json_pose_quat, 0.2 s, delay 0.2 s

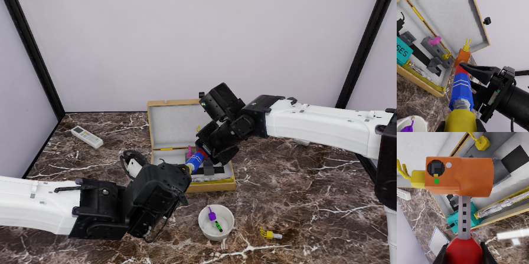R 350 -10 151, 40 42 -81, -49 -65 -58, 30. L 233 40 200, 86 -33 -38, 23 -41 88, 30. Camera -169 -1 663, 76 0 -65, 0 -100 -1
{"right": {"position": [0.350, -0.010, 0.151], "rotation": [0.277, -0.899, 0.314, -0.128], "gripper": 0.030}, "left": {"position": [0.233, 0.040, 0.200], "rotation": [0.407, 0.747, 0.363, 0.381], "gripper": 0.030}}

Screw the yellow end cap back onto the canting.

{"right": {"position": [0.350, -0.011, 0.152], "rotation": [0.278, -0.899, 0.314, -0.129], "gripper": 0.017}, "left": {"position": [0.234, 0.036, 0.201], "rotation": [0.409, 0.746, 0.363, 0.381], "gripper": 0.018}}
